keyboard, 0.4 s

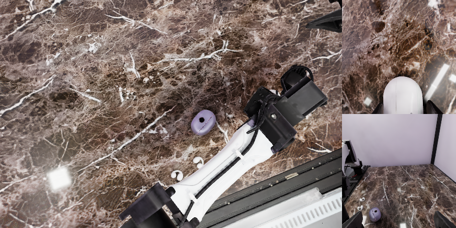R 227 492 293, -95 3 -30, -30 2 95, 84. L 237 741 169, 25 88 40, 83 2 -55, 49. Camera 757, 0 98 19, 100 0 0

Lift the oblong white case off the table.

L> r1 x6
